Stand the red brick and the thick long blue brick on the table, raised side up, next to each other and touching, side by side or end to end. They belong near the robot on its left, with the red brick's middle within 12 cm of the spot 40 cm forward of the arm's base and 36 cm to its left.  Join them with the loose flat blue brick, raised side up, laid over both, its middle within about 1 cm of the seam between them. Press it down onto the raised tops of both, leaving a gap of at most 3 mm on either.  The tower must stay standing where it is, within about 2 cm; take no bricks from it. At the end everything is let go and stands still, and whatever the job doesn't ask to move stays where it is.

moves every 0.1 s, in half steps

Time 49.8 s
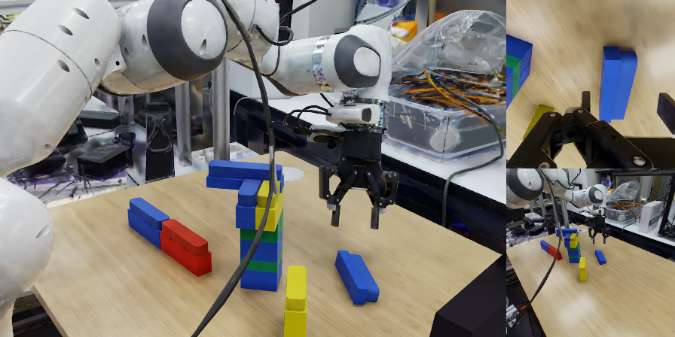C522 R546628500491590458598515511067e468536448

R498496498
hold
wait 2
R497524492506502501500
R495550488512502503500
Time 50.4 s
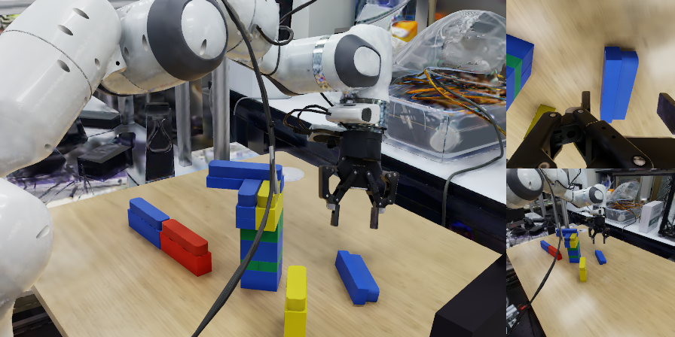C522 R545629500490591459598515511067e468536447

R496568484512502503500
R494574479510500501500
R492562481508498501500
R492550485506498499500
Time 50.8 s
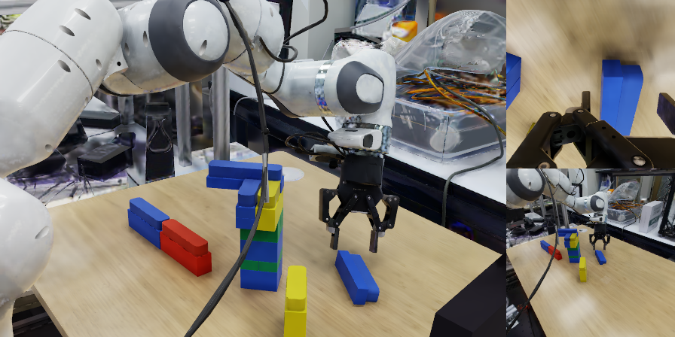C522 R545639497488592462598516509067e469536447

R493536489506496499500
R495528492504496500500
R497522494504496500500
R498518496504496498500
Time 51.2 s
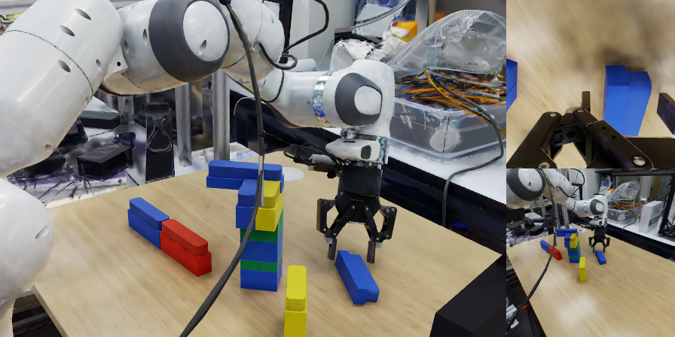C522 R544643496488592462598517509067e468536447

R502514498506496497500
R502512498504496498500
R500508498504496498460
R500506498504496498460
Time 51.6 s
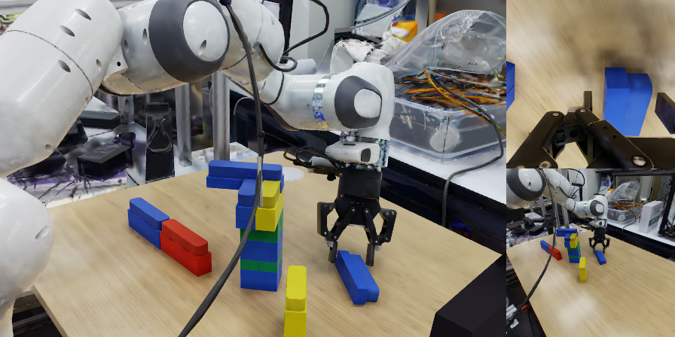C522 R544644496488592462598516509059e468536447

R500504498504496498460
R500504498504496498460
R498502498502496500460
R496498498502496500463
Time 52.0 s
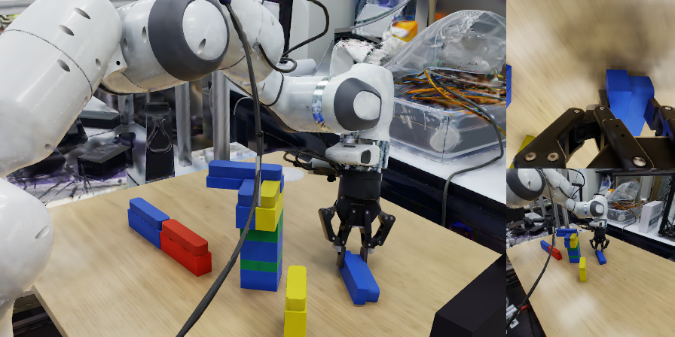C522 R544645496489592463598515510036e468535447

R502474496502496500463
R505450493502498500463
R518428484512502497490
R528412475521506494490
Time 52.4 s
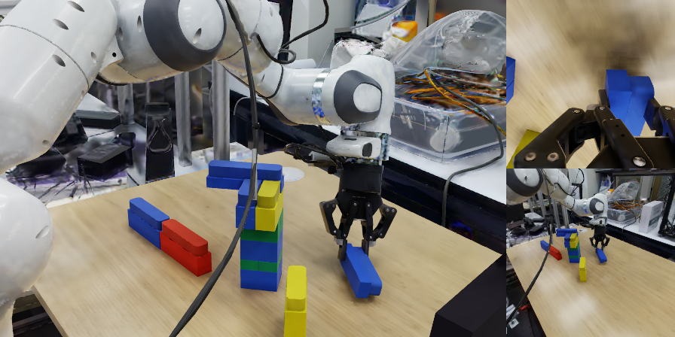C522 R546640496491594467598514511036e467530445

R532412462537510492490
R527418451550514493490
R520428440559516492490
R511436430562518493490
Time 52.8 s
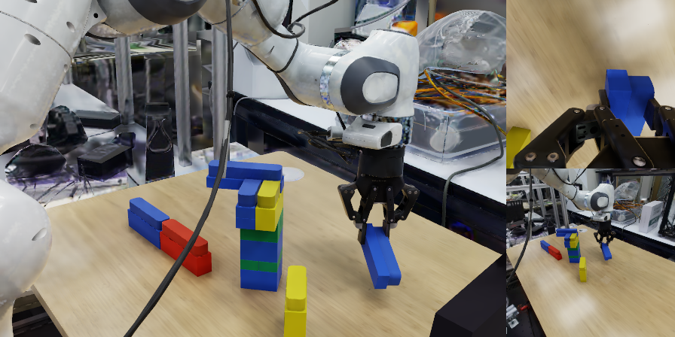C522 R553629492496600492600505507036e465515435

R498442426564516493490
R490446427564516493490
R484450427566516493490
R482452429566516493490
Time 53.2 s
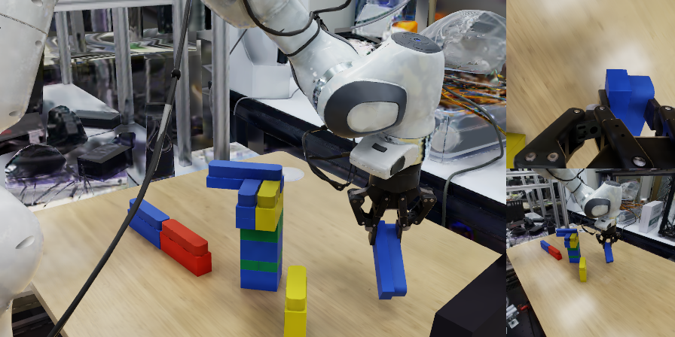C522 R555624482501596527600500499036e462501420

R481456432564514495490
R481458436562512493490
R480460442562512493490
R481462450562512493490
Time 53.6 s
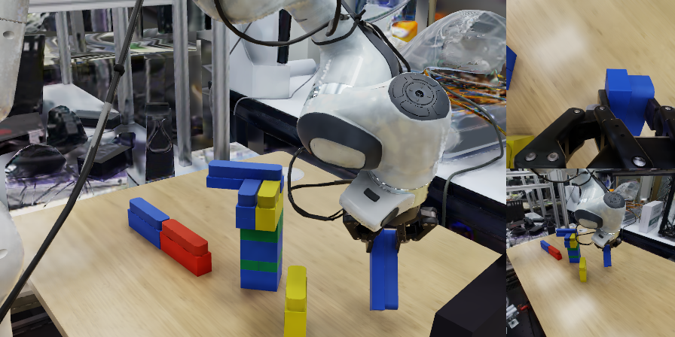C522 R551621471506583555599499490036e460494408

R478466460566510495490
R475466470570508497490
R480468480570508497490
R489470487568508497490
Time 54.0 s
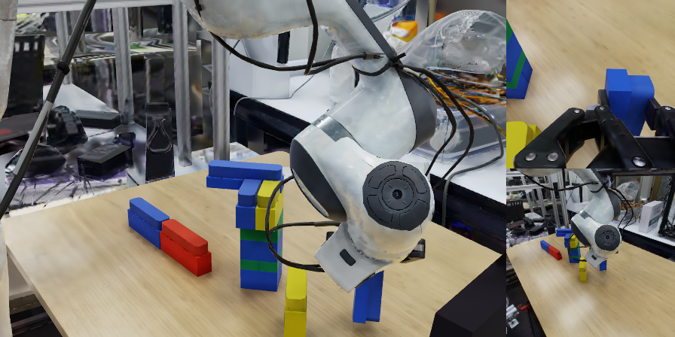C522 R544621464511562578599503484036e460492401

R495472494558506496490
R504476500552504497490
R513488505542502496490
R519496508536502496490
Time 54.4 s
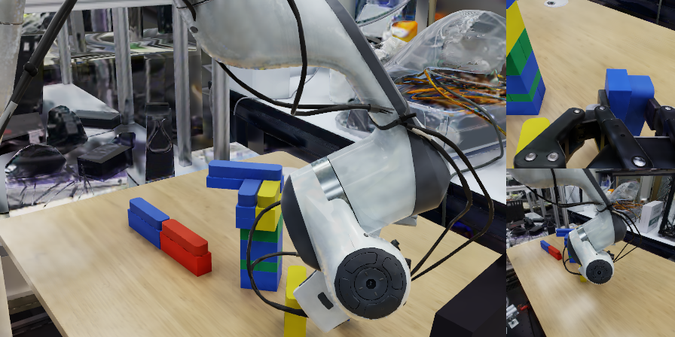C522 R539620462514543589598506482036e463493398

R527496509526502497490
R531492509518500498490
R535486508514500497490
R537480508512500497490
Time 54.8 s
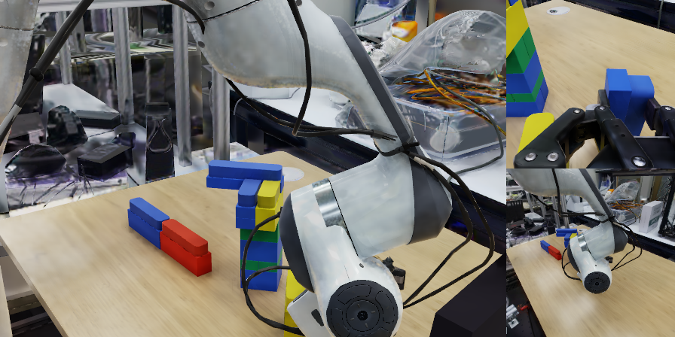C522 R538622462514539591598507482036e466495399

R539478508512500497490
R539478508510500497490
R535484504508500497490
R524494503
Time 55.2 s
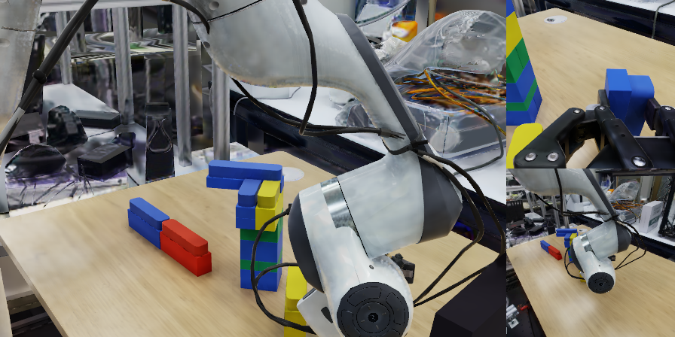C522 R542619462515535593598506482036e467495398

R512500503
R504504504
hold
hold
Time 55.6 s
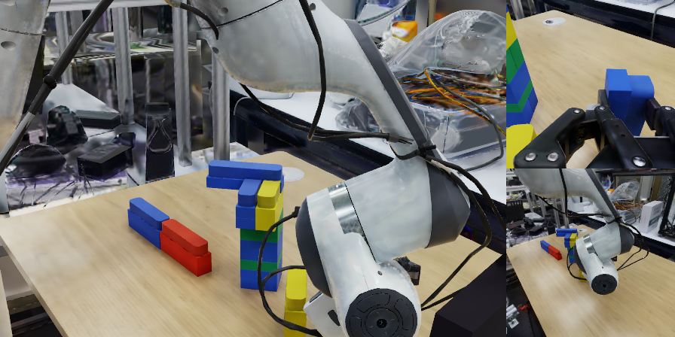C522 R544620463515534593598506482036e469496399

R496498500
R496496500
R496496500
R496496500
R496496500
R496496500
R496496500
R496496500
R496496500
R496496500
R496498500
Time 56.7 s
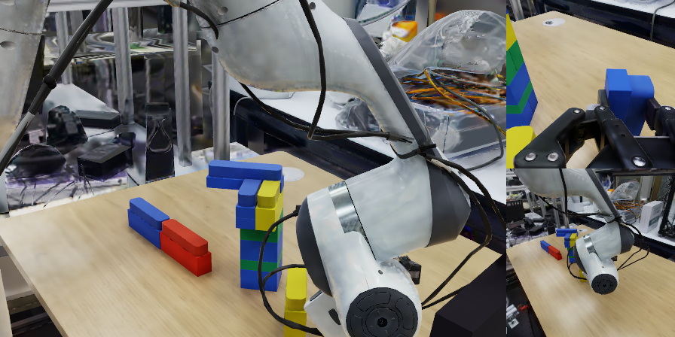C522 R544619463515534593598506482036e469496399

R494500501
R494502499
R496502498
hold
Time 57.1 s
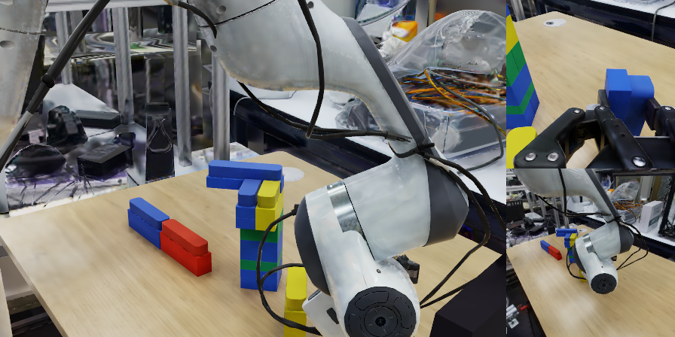C522 R543619463514534593598507482036e468496399

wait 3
R502510500
R502518500
R502524500496500498490
R504530502
R504532502
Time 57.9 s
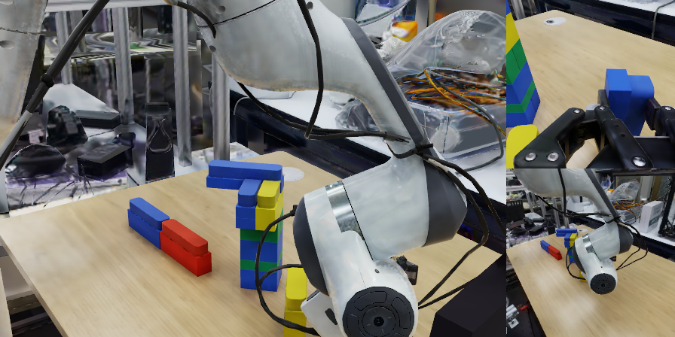C522 R542620463514534593598507482036e469496399

R506532503
R508528501
R510524501
R512520503
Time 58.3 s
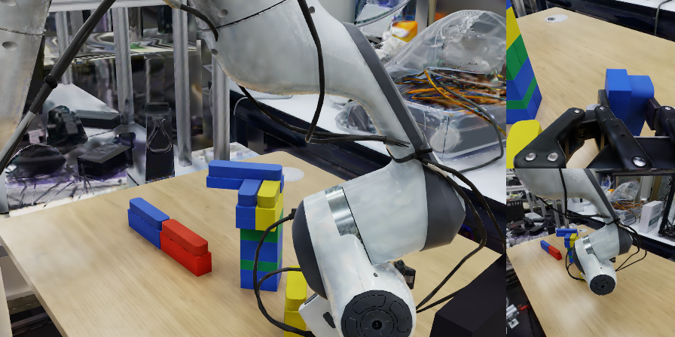C522 R542621463514535593598508482036e469497399

R512518503
R512518503
R512516503
R512512503
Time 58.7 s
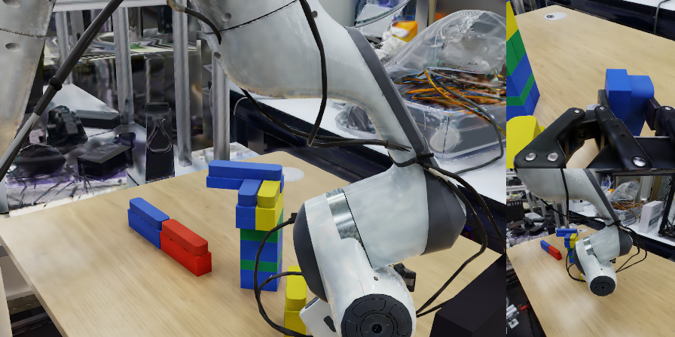C522 R542623463514535592598506483036e470497400

R510508503
R506502501
hold
hold
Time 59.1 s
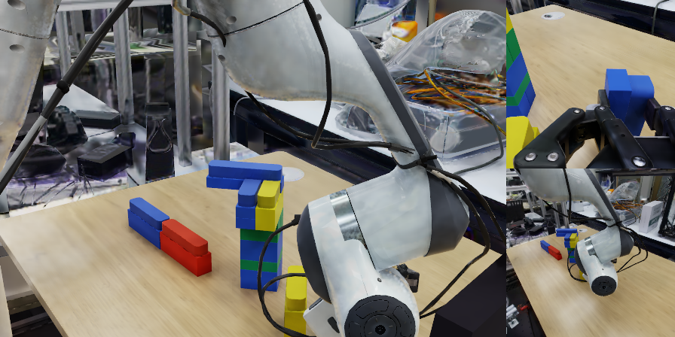C522 R544623463515535592598506482036e471498400

hold
hold
R498502498500500500514
R498502498500500500505
R498502498500500500511
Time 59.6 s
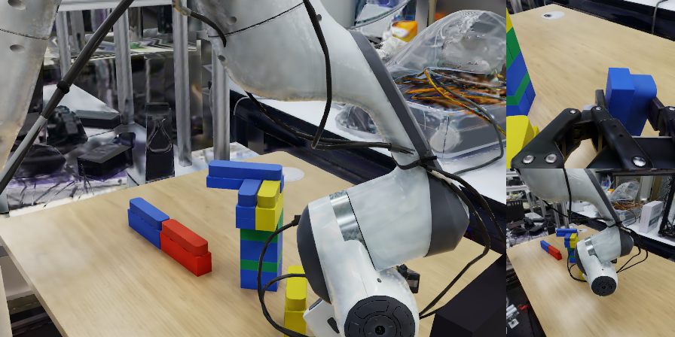C522 R543624463515535592598506482042e471498400

R498500500500500500505
R500496500502500500511
R500492502502500500506
R500492502502500500513
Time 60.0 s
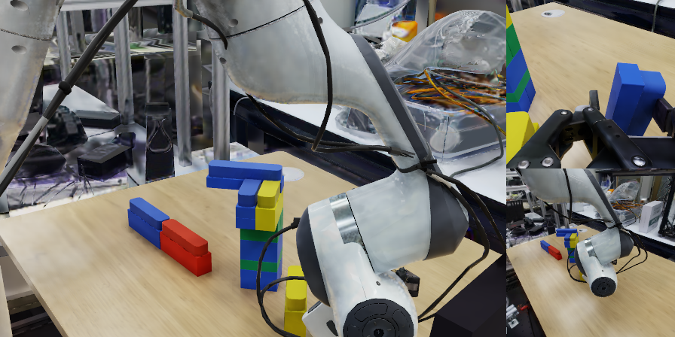C522 R543625463515536592598506482054e472498400

R500492502502500500508
R500492502502500500516
R500492502502500500509
R500492500502500500524
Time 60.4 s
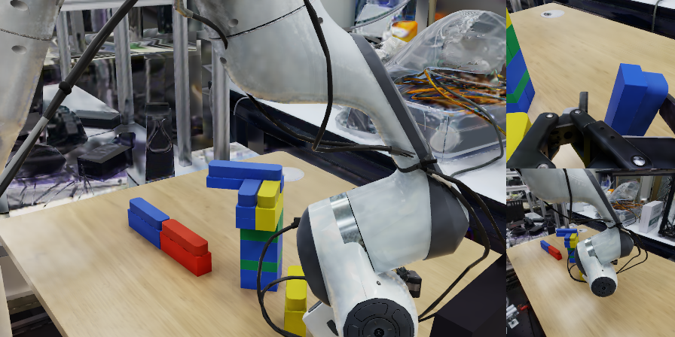C522 R543624463515536592598506482072e472498400

R498494500502500500516
R496488482500494502514
R494482466500488502500
R496484460496472502500
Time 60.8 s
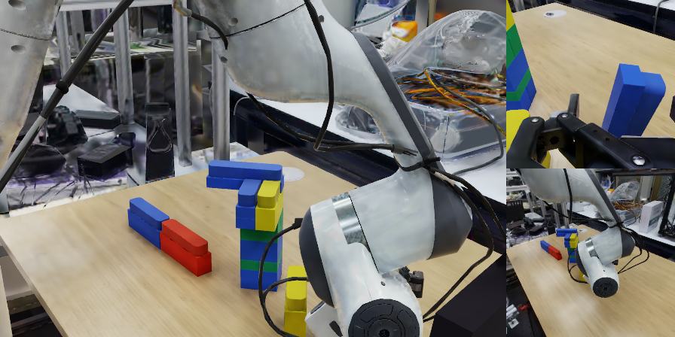C522 R543623461512536593599505485087e472498400

R500486462494460505500
R509494471493448507500
R514506482491440507500
R517522492487434507500
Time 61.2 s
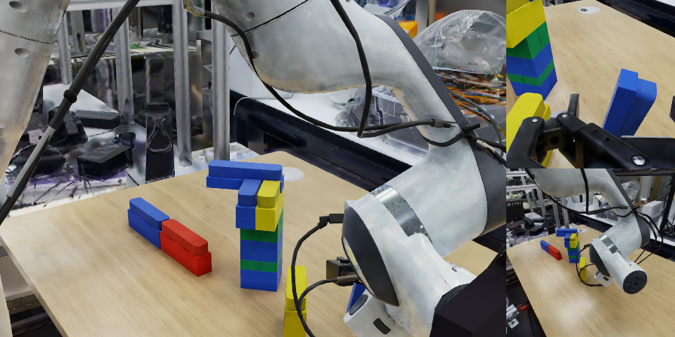C522 R543619458489538592599504510087e475500399

R520534496485430508500
R518540500485430506500
R520540500484428504500
R516542500484428500500
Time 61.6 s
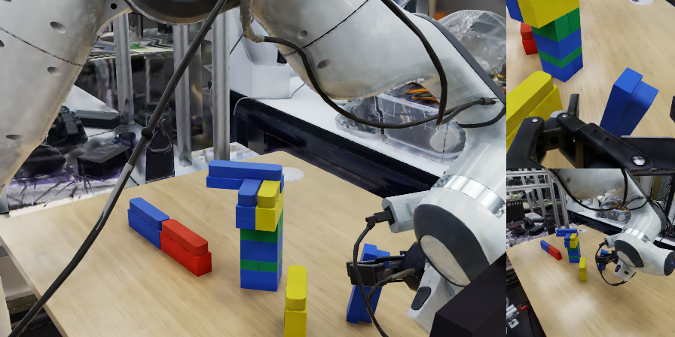C522 R545620459460544581590504543087e483509402

R515542504484428498500
R509542509483428496500
R505542512485428494500
R501544510485428490500
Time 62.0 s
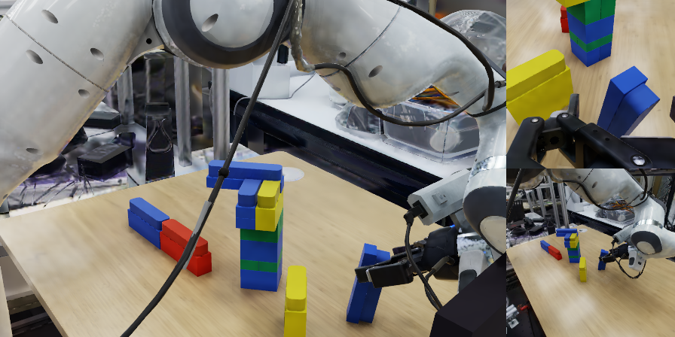C522 R545623461437550560570503571087e490520407

R499544508487428487500
R496544502490428485500
R494542499492428483500
R497538492494434483500
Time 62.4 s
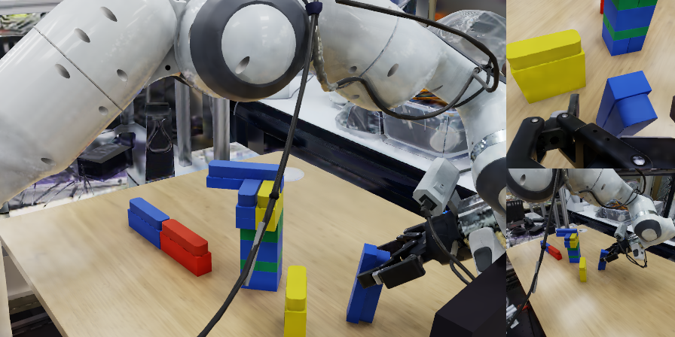C522 R542626464426558534542501591087e493529413

R499534490494440485500
R501528488497452486476
R502524484497460490476
R504520481497474494479
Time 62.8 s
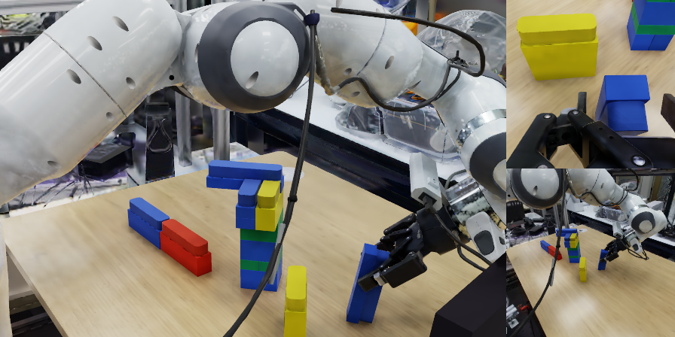C522 R541629465425564516521499598069e493533418

R506516479496484498490
R506514479496490500500
R506512479496492500500
R504512481496494500500
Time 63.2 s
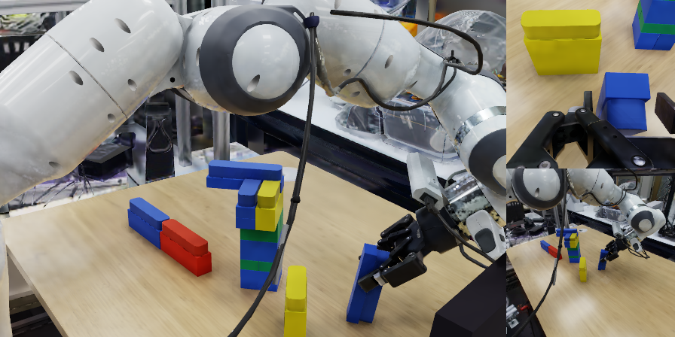C522 R542629465425565514517499599064e493534418

R504512481496494502500
R504510485
R505508491
R504504496
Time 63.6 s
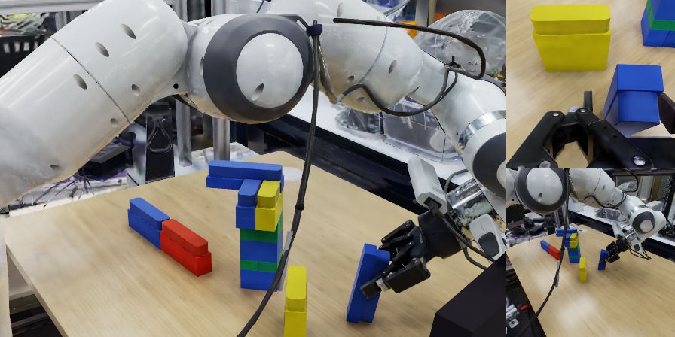C522 R542631463424565511515501599064e494536418

hold
hold
R498496502
R498498502
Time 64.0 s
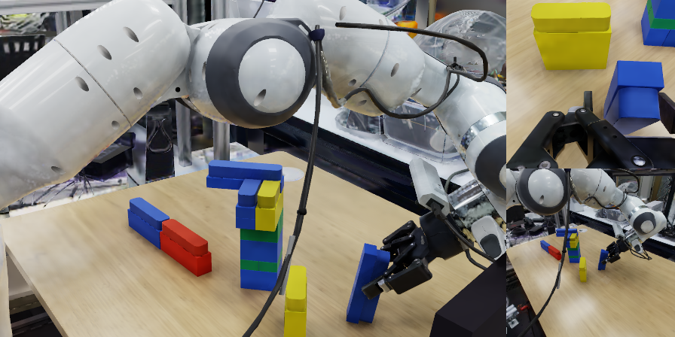C522 R542631463424564511515500599064e494537418

hold
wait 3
R498498500500502500460
R498498500500502500460
R498498500500502500460
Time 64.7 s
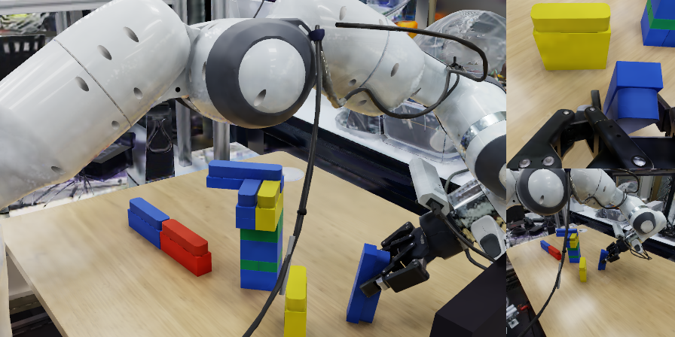C522 R542631463424564511515500599045e494537418

R498498500500502500460
R498498500500500500460
R498498500500500500468
R499486512500504498468
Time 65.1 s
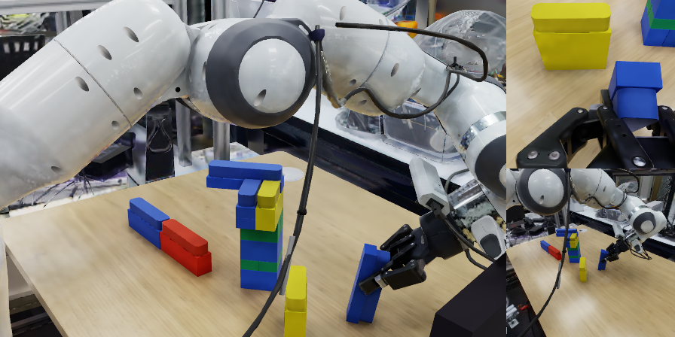C522 R542631463424564511515500599031e494536418

R502474522500508498468
R505464546495508494490
R507458568491508491490
R504458596480508482490
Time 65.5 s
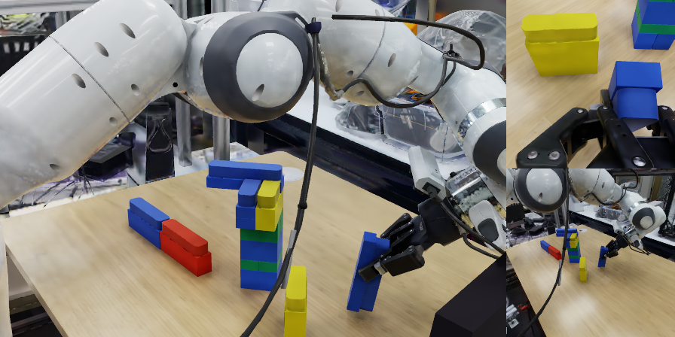C522 R543626467426566511517503598031e493535419

R502462616469506473490
R490468638460506462490
R483474645451506455490
R467478648448506449490
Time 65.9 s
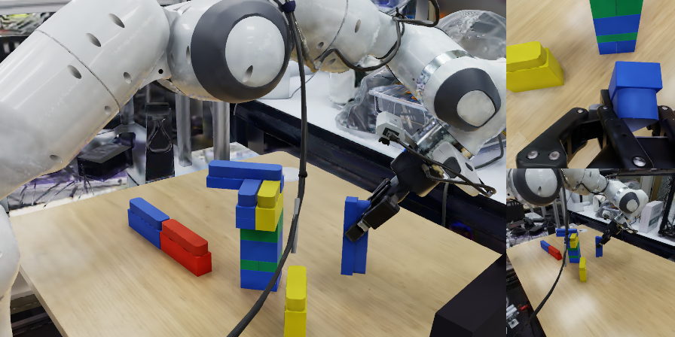C522 R540621487437578500522519596031e486533429

R455480648448508445490
R439484641452510443490
R426488635453512441490
R408492622457514440490
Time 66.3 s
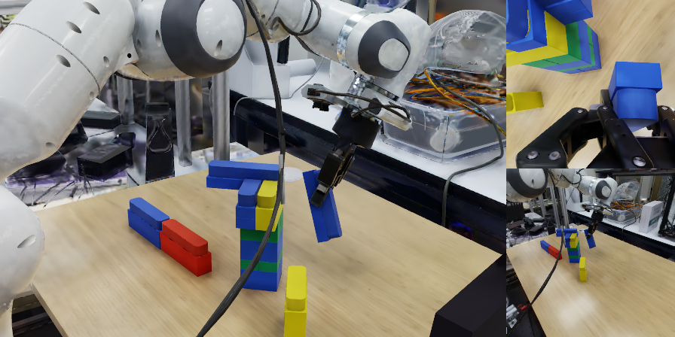C522 R527618509459589480534535587031e472531442

R395494614459514440490
R382498597463514438490
R372502584465514435490
R364506563469514435490
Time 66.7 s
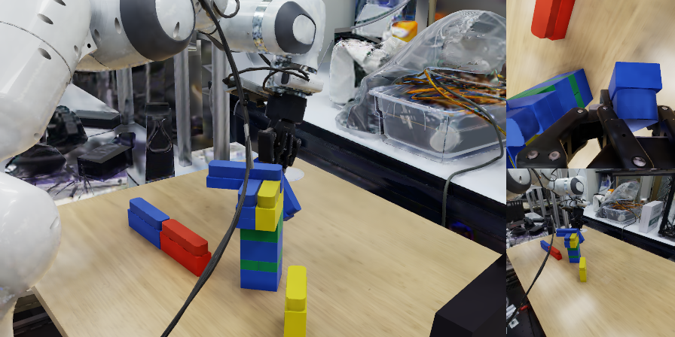C522 R507618525485592463551540576031e454530452

R358510545471512435490
R358514523475512434490
R360516509479512434490
R368520492483510431490
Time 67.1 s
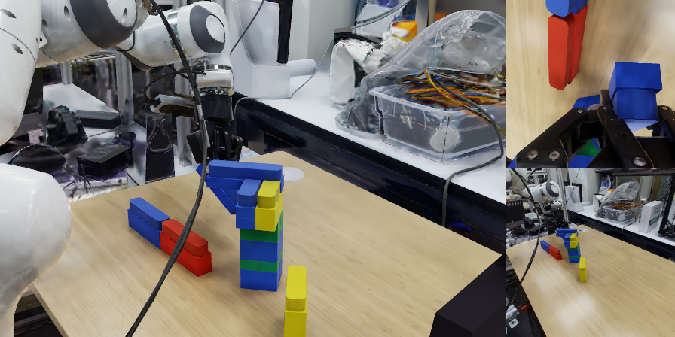C522 R483620530512585449567531567031e435529457

R377522479485510431490
R400522470487506437490
R420520468490504443490
R446520469493504452490
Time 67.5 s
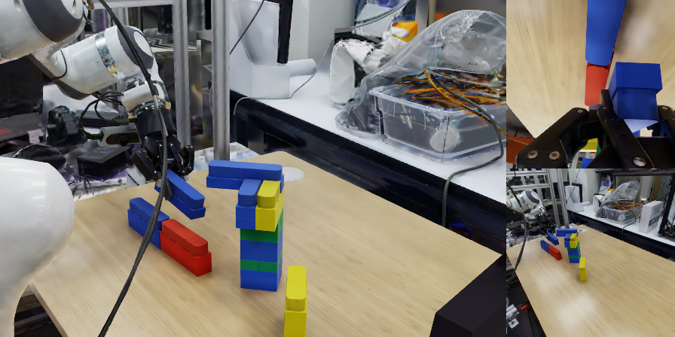C522 R464624526535574442577513563031e418529458

R463520472496504460490
R477522476497502468490
R484524480497500474490
R493516489498500484490
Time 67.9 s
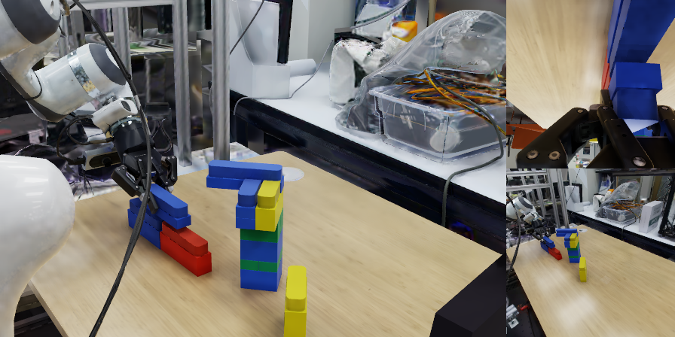C522 R459628522544566439579503561031e412530457

R500508498501498490490
R505500506501498494490
R507496509
R503496510
